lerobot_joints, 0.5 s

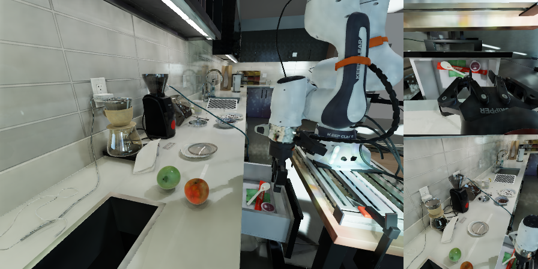R joints 33 10 11 -171 15 180 30, 222 197 -18, -3 2 -100, 3 100 1, 52. Camera 358 720 340, 22 -91 -35, -97 -23 0
{"j1.pos": 32.9, "j2.pos": 9.6, "j3.pos": 11.2, "j4.pos": -170.7, "j5.pos": 15.0, "j6.pos": 180.0, "j7.pos": 30.1, "grip.pos": 59}

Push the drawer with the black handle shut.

{"j1.pos": 45.2, "j2.pos": 4.9, "j3.pos": 14.1, "j4.pos": -172.2, "j5.pos": 11.1, "j6.pos": 177.3, "j7.pos": 49.2, "grip.pos": 0}
